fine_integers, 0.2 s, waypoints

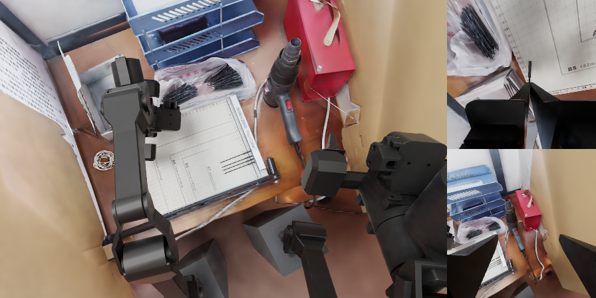R 137 -237 405, 70 -43 -57, -53 -85 -1, 86. L 432 58 104, 22 3 -98, -86 48 -18, 0. Camera 135 -10 809, 21 -10 -97, -46 -89 0
13699,-23698,40469,24833,-7227,13004,8600,43188,5782,10382,-14932,25251,-1274,0

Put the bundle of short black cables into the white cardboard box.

13573,-23912,40477,24955,-7195,12886,8600,49403,9516,10459,-16366,23127,-1987,0
